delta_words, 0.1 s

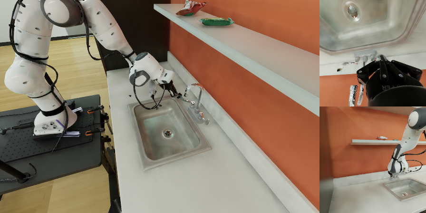R 109 574 692, 59 80 5, -9 0 100, 0. Camera 778, -1 69 72, 100 1 0

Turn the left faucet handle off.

R right 16 up 3 away 22 ccw 1 tipleft 1 open 1
